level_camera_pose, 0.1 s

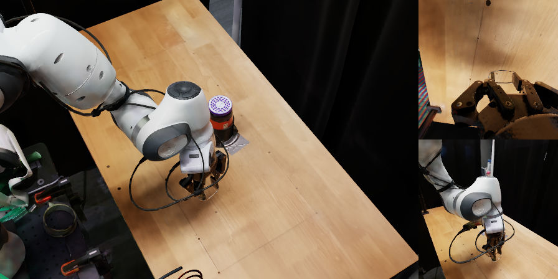R -13 1088 587, 14 98 -16, 72 1 69, 39. Camera 1157, -1 83 56, 100 1 0
R497772397514598484572501569039

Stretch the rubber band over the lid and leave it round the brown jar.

R493759399527591468576500566039
